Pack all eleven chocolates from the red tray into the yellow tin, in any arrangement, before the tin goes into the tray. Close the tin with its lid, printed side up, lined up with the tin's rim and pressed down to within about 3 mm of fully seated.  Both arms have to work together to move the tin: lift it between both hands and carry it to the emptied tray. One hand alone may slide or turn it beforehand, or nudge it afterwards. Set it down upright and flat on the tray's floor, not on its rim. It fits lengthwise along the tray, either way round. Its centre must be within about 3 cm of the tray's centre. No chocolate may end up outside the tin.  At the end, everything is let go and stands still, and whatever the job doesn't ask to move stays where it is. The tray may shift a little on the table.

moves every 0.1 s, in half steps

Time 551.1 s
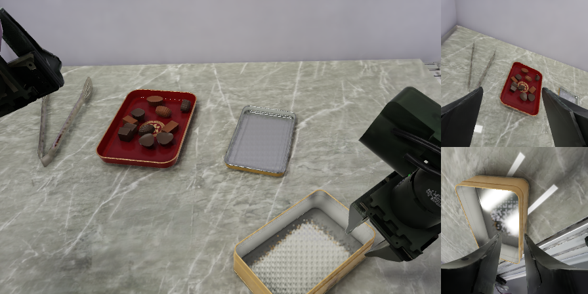C542 R550610322500593537556530423031 L434565362488506599593466514089

R506504495
R505502496
hold
hold
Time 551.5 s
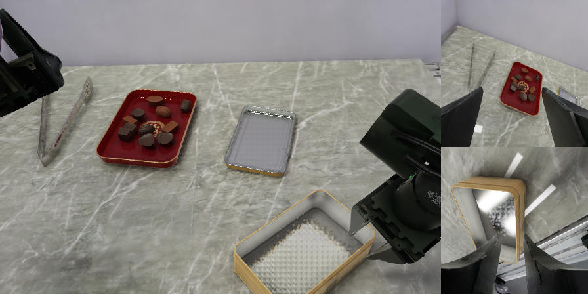C542 R550611321502593536556529422031 L434565362488506599593466514089

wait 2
R492510503493500493500
R485518503485500486500
R485530503480500480500
R483530507479500478500
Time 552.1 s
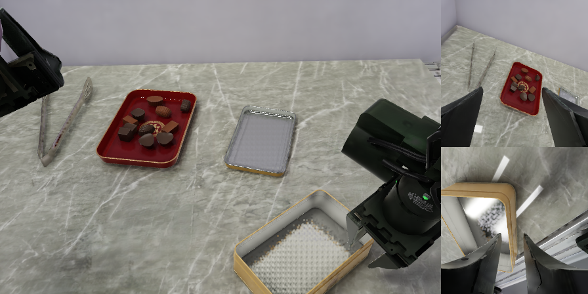C542 R552616320512596525558514419031 L434565362488506599593466514089

R481522511486498483500
R479516515489498485500
R477512516493498490500
R476510518494498492500
